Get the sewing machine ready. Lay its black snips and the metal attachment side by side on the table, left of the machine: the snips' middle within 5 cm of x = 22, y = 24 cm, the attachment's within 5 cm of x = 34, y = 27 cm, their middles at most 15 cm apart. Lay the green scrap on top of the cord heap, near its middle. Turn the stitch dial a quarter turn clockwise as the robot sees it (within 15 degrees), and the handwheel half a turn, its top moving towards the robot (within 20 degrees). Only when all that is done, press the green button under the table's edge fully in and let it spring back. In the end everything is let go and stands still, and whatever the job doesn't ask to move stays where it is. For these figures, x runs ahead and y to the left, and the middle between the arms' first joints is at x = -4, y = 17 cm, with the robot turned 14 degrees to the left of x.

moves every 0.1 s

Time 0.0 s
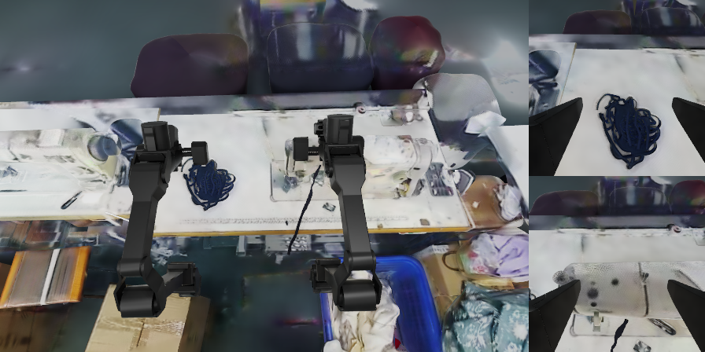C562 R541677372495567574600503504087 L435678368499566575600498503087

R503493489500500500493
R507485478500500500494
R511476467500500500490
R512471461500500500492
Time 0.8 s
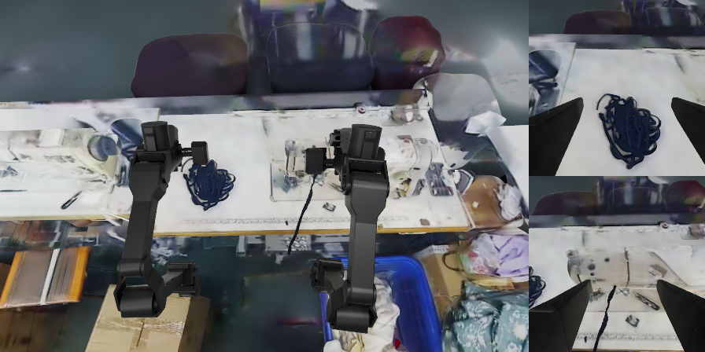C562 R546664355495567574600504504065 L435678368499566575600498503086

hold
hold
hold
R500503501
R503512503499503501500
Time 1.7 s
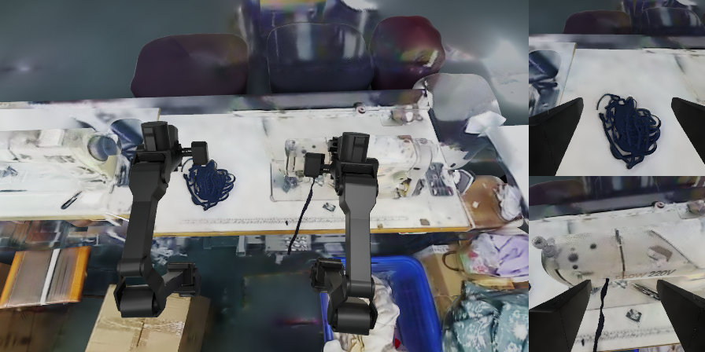C562 R549682357502573568599506490065 L435678368499566575600498503086

R511565499493514502500
R511569494493515502500
R511570489493515501500
R510567484493515501500
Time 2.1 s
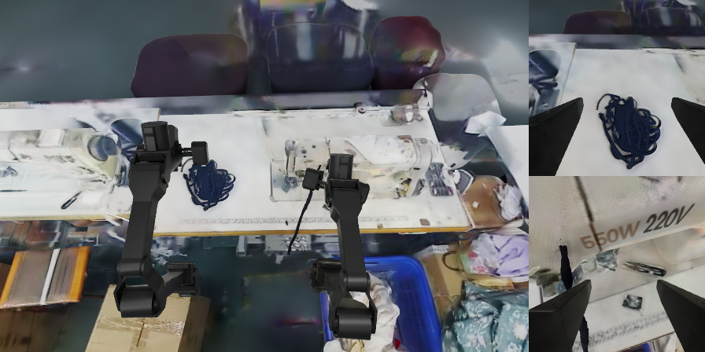C562 R553706354512579560596506472065 L435678368499566575600498503086

R510562480494514500500
R509554478496512500500
R507545480497510499500
R505533483497507499500
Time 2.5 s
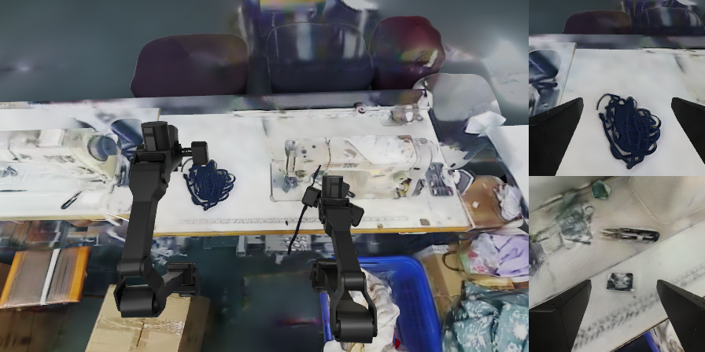C562 R557729344522583552590503456065 L435678368499566575600498503086

R503519489498505500500
R502507496
hold
hold
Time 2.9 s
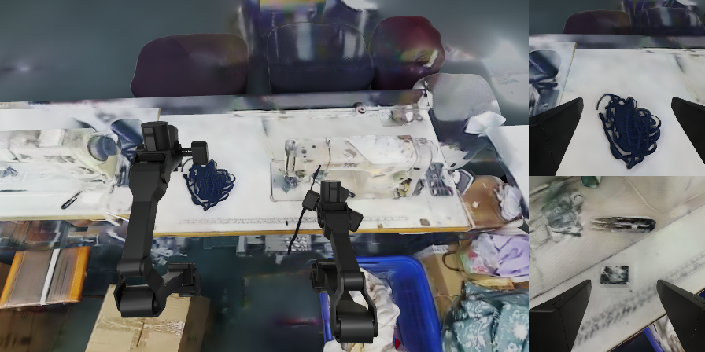C562 R557733342525583549588502452065 L435678368499566575600498503086

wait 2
R500501501
R500503502499499500500
R500504502
R500504502499499501500
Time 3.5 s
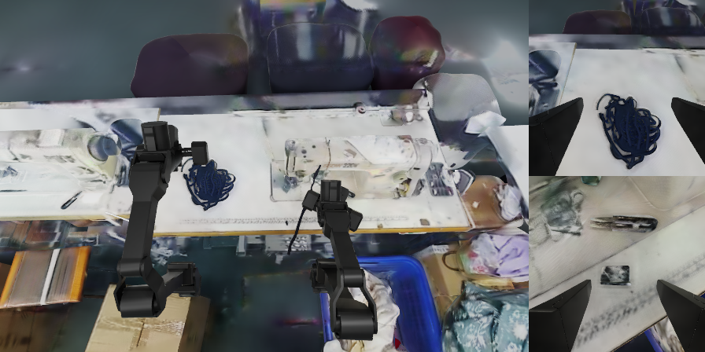C562 R558734342524584549588502453065 L435678368499566575600498503086

R500504502498499501500
R500504503
R500503504499499500500
R500504503499499501500
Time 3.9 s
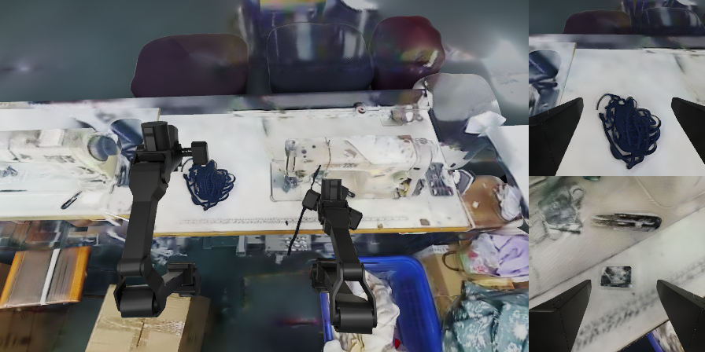C562 R557736343523585547589502454065 L435678368499566575600498503086

R500503503
R500504502499499501500
R500504502498499500500
R500504503498499500500
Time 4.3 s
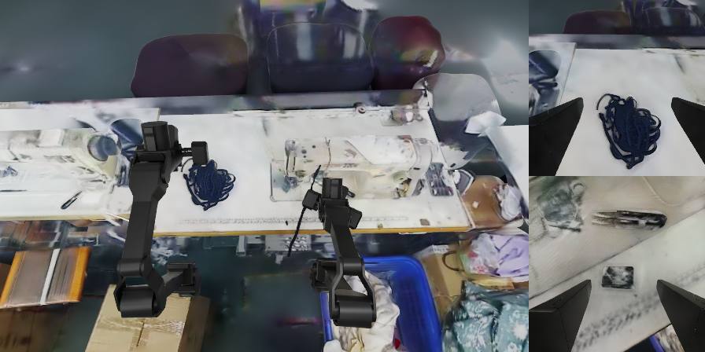C562 R557737344521586546589502455065 L435678368499566575600498503086

R501502502
R500502502499499501500
R500503502
R500504503499499501500
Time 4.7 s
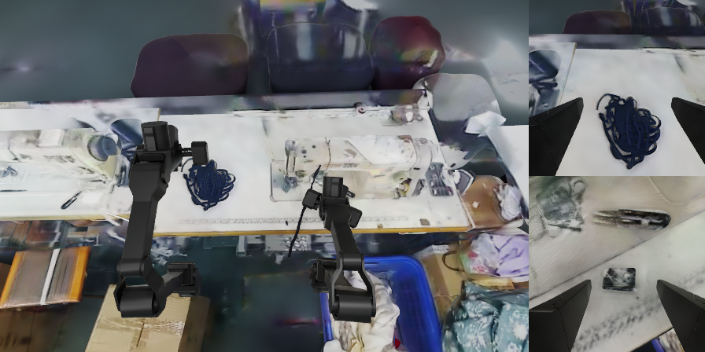C562 R557738345520587545590502456065 L435678368499566575600498503086

R500504503
R500504502498499500500
R500504502
R500504502499499501500
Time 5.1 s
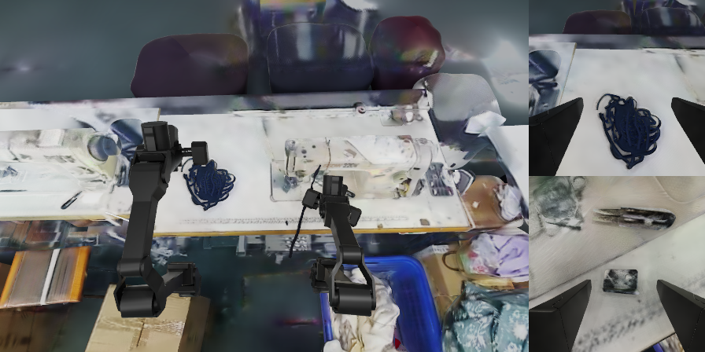C562 R557740346519588544590502457065 L435678368499566575600498503086

R500505501
R500504502499499500500
R500500500500500500500
R500500500
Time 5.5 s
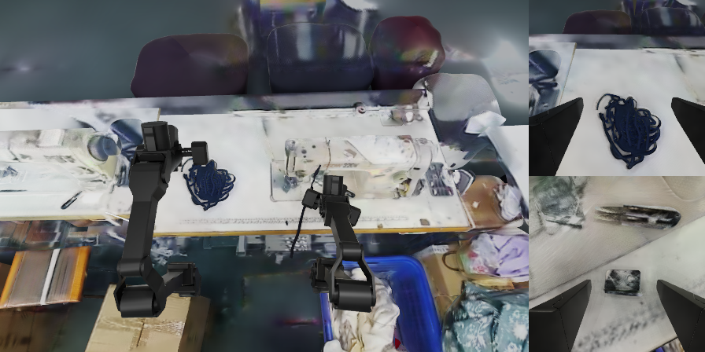C562 R557741346518588543591502458065 L435678368499566575600498503086

hold
hold
R500500500500500500460
R500500500500500500460
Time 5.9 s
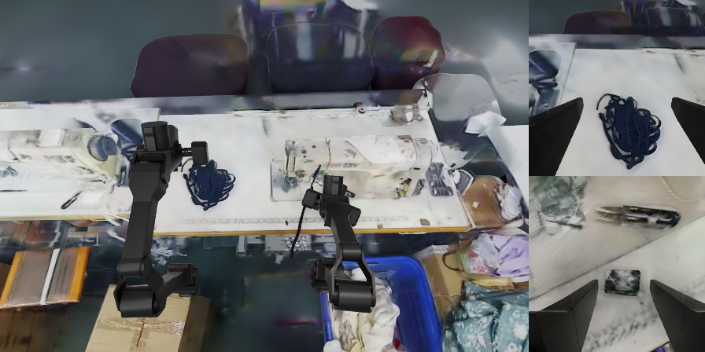C562 R557741346518588544591502458041 L435678368499566575600498503086

R500500500500500500460
R500500500500500500471
R500500500500500500492
hold
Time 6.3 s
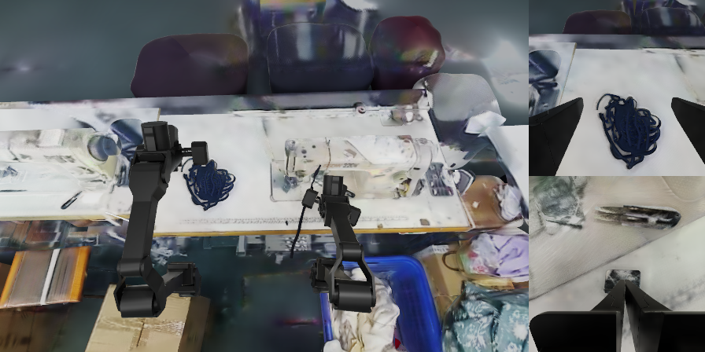C562 R557741346518588544591502458000 L435678368499566575600498503086

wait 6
R500500500500500500540
R500500500500500500540
R500500500500500500540
R500500500500500500536
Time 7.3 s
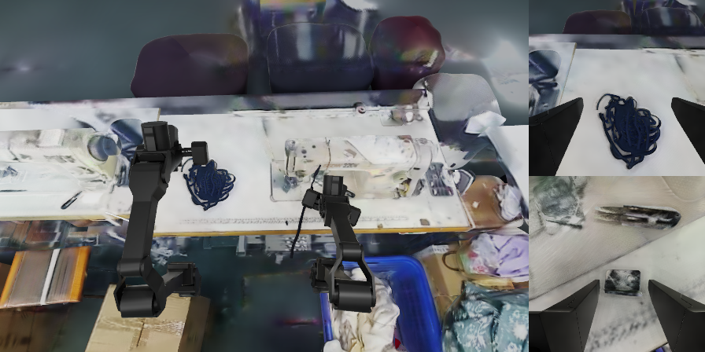C562 R557741346518588544591502458053 L435678368499566575600498503086

R500500500500500500518
R500500500500500500508
hold
hold
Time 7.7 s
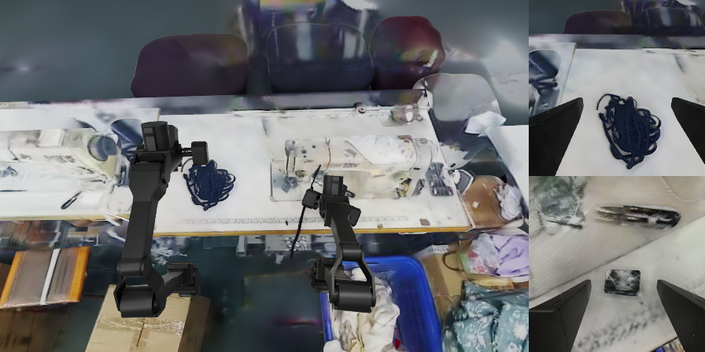C562 R557741346518588544591502458066 L435678368499566575600498503086

hold
hold
R501491493499500500500
R501482485498499500500
R501480483
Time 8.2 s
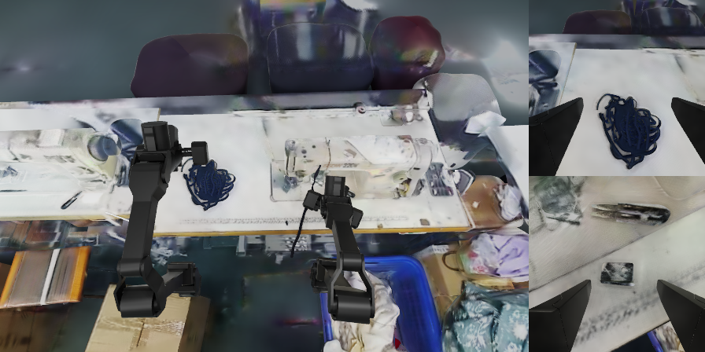C562 R557737342518589542591502458066 L435678368499566575600498503086

R501482486
R500490492
R499497498
hold
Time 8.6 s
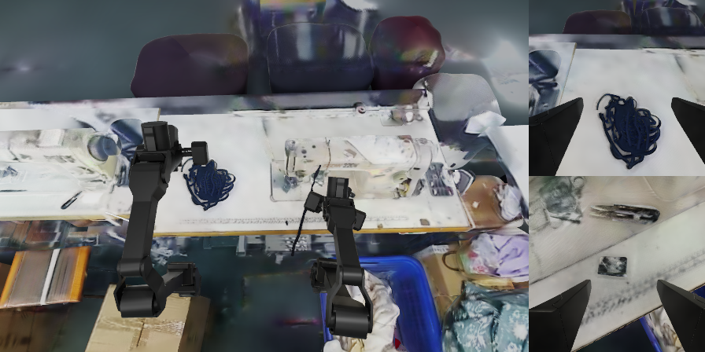C562 R558733340518589542591502458066 L435678368499566575600498503086

hold
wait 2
R500501501
R500502502
R500503503
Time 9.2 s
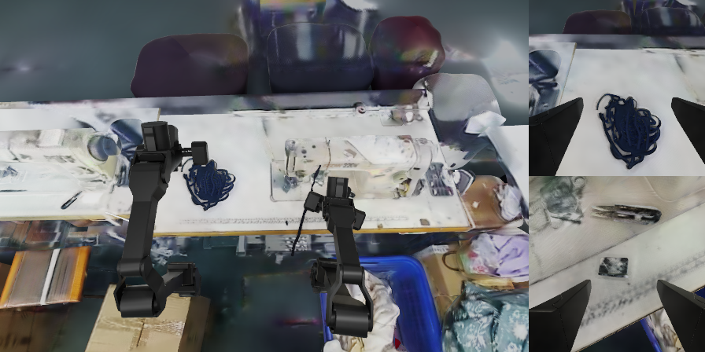C562 R557734340518589542591502458066 L435678368499566575600498503086

R500504503
R500502502
R500502502
R500503503
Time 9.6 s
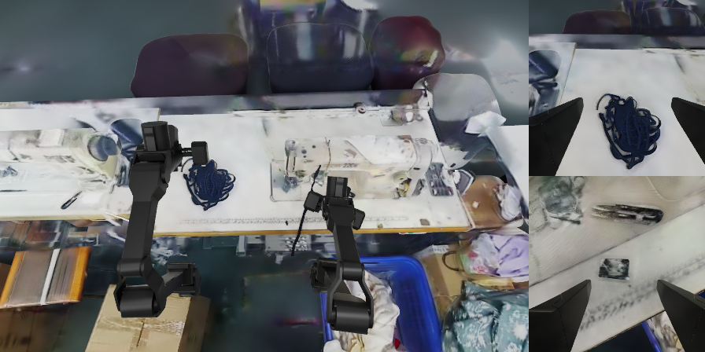C562 R558735341518589542591502459066 L435678368499566575600498503086

R500504504
R500504504
R500502502
R500502501
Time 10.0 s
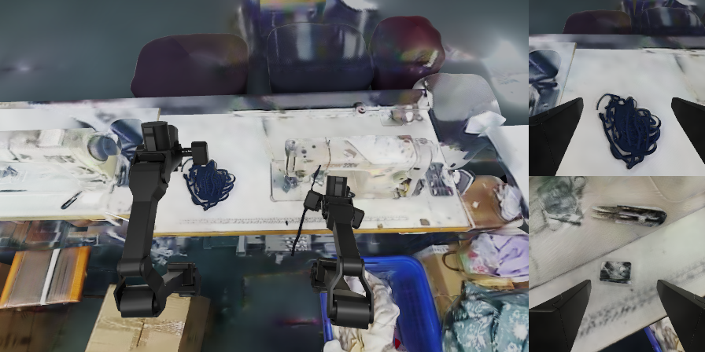C562 R558736342517589542591502459066 L435678368499566575600498503086

R500503502
R500504503
R499504503
R500503502
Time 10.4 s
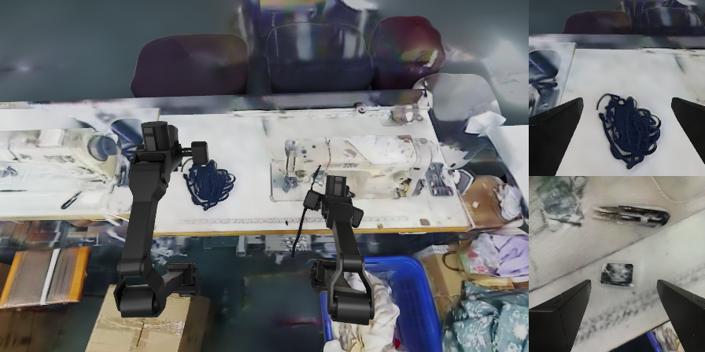C562 R557737344517589543591502459066 L435678368499566575600498503086

R500503502
R500503502
R500504502
R500504503
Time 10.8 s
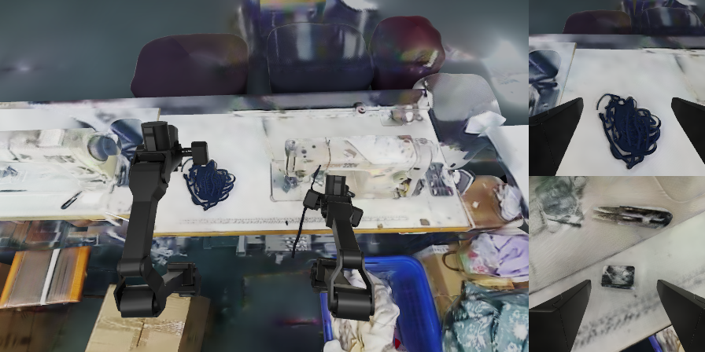C562 R557738344517589543591502459066 L435678368499566575600498503086

R500503502
R500503501
R500504502
R500505502
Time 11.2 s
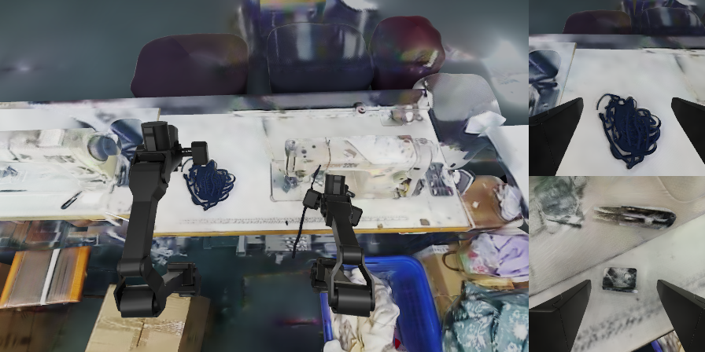C562 R557740345517589543591502459066 L435678368499566575600498503086

R500500500
R500500500
hold
hold
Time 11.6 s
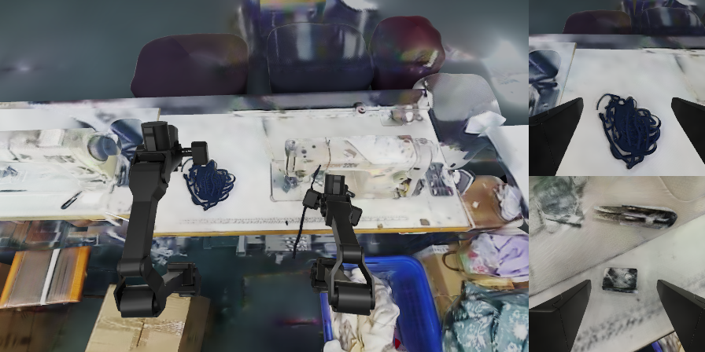C562 R557740345517589542591502459066 L435678368499566575600498503086

R500500500500500500460
R500500500500500500460
R500500500500500500460
R500500500500500500471
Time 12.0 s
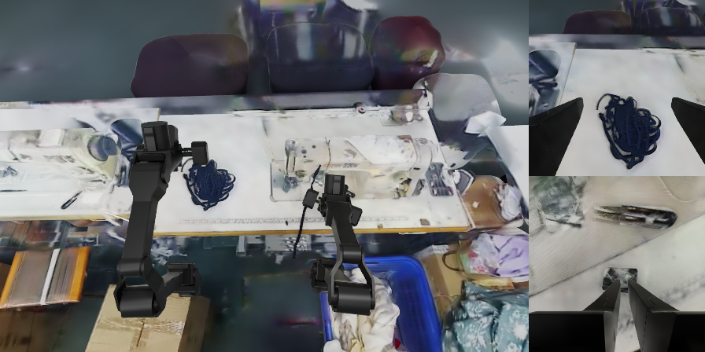C562 R557740345517589542591502459008 L435678368499566575600498503086

R500500500500500500493
hold
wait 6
R500500500500500500540
R500500500500500500540
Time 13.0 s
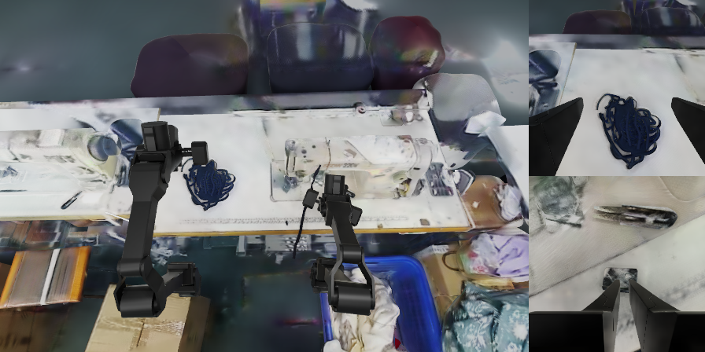C562 R557740345517589542591502459020 L435678368499566575600498503086

R500500500500500500540
R500500500500500500535
R500500500500500500517
R500500500500500500508
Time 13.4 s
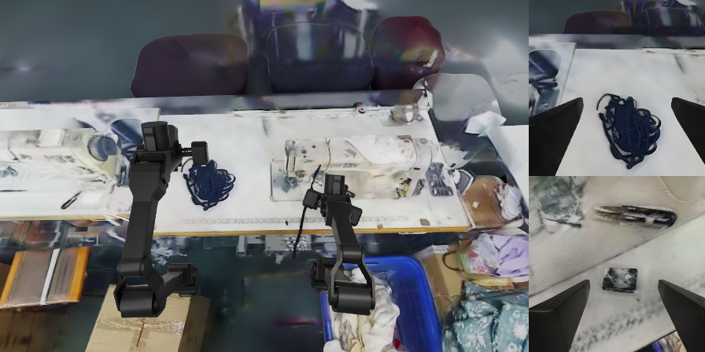C562 R557740345517589542591502459067 L435678368499566575600498503086

hold
hold
hold
hold
R501493493
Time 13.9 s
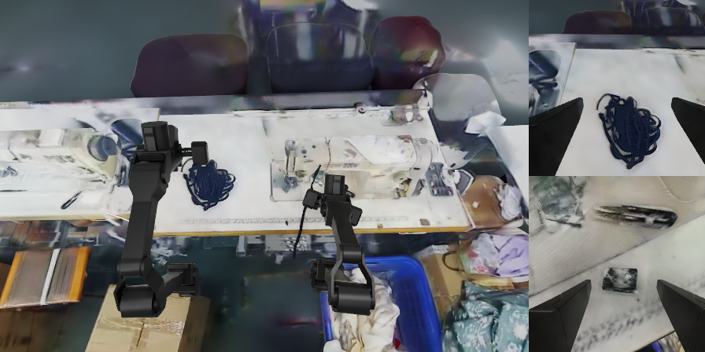C562 R557740345517589542591502459065 L435678368499566575600498503086

R501485487
R501483486
R500485488
R500492493
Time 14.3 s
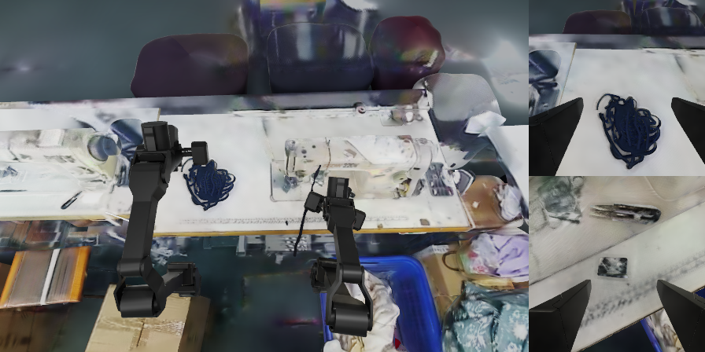C562 R558734340518589542591502458065 L435678368499566575600498503086

R499497498
hold
hold
hold
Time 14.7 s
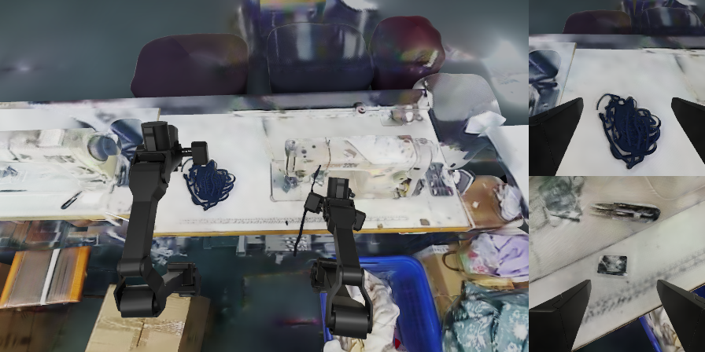C562 R558734340517589542591502459065 L435678368499566575600498503086

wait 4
R500501501
R500502503
R500504503
R500504503
R500503501
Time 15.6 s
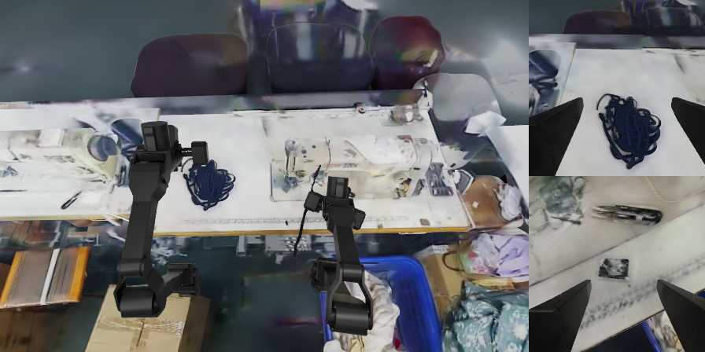C562 R558735341517589543591502459065 L435678368499566575600498503086

R500503502
R500504503
R500504503
R500504503
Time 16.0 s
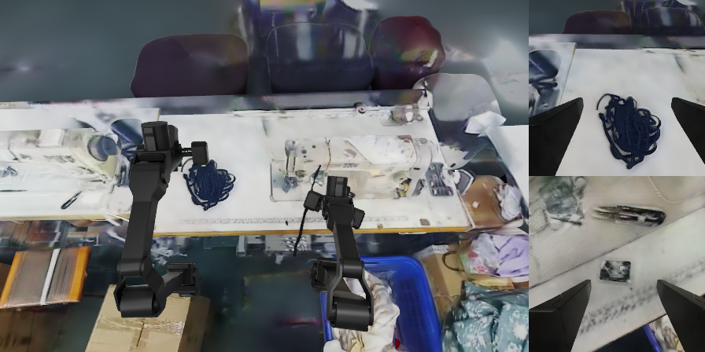C562 R558736342517589543591502459065 L435678368499566575600498503086

R500503501
R500503501
R500504502
R500504503
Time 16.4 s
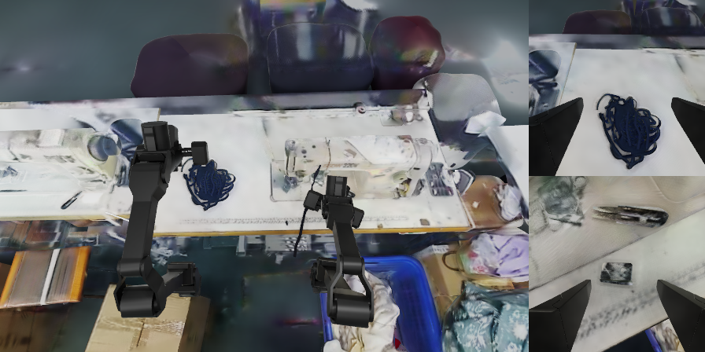C562 R558737343517589543591502459065 L435678368499566575600498503086

R500504503
R500503502
R500503501
R500504502
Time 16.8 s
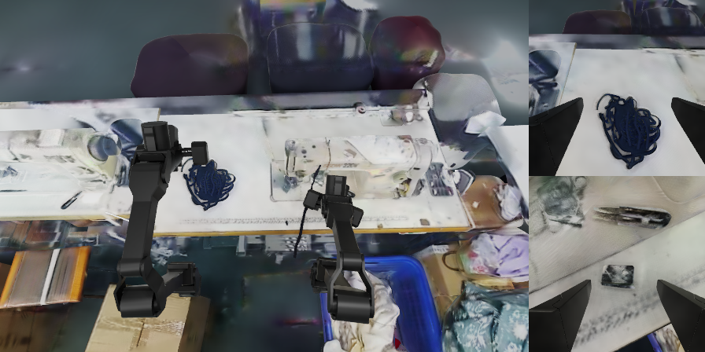C562 R557738344517589543591502459065 L435678368499566575600498503086

R500504503
R500505503
R500504501
R500504501
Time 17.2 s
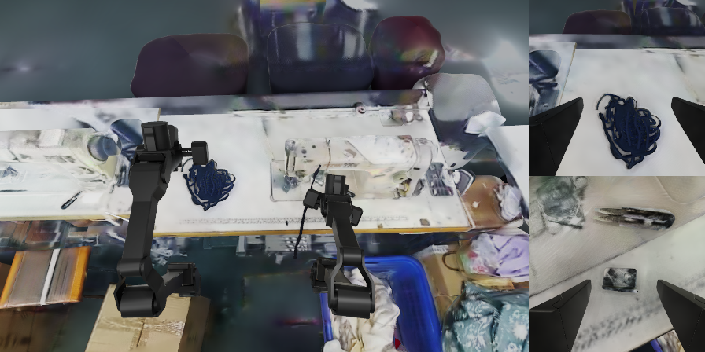C562 R557739345517589543591502459065 L435678368499566575600498503086

R500504501
R500504502
R500500500
R500500500
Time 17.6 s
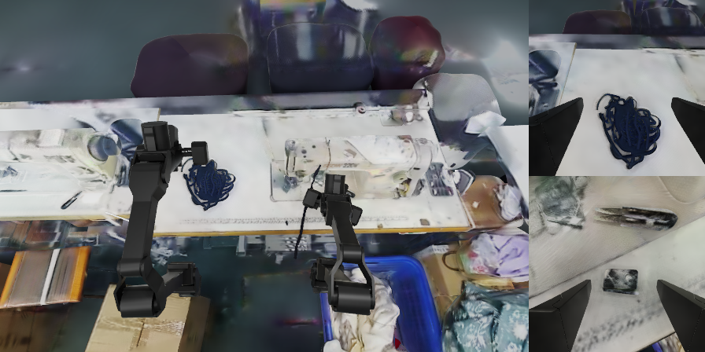C562 R557740346517589543591502459065 L435678368499566575600498503086

hold
hold
R500501499500500500460
R500501499500500500460
